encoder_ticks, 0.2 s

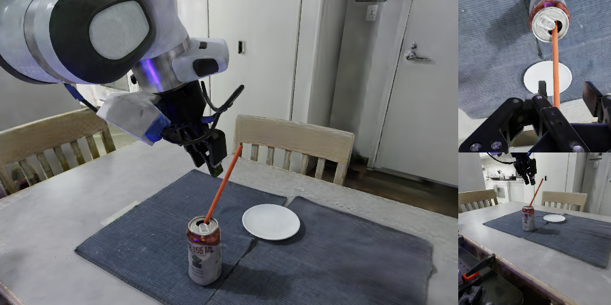R joints -8 -15 0 -155 -9 162 13, 482 -67 236, 35 -9 -93, 26 96 0, 40. Camera 107 -361 487, 75 50 -43, 55 -83 0
1957,1878,2046,288,1949,3890,2197,40

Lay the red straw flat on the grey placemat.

1946,1937,2051,300,1933,3935,2209,41
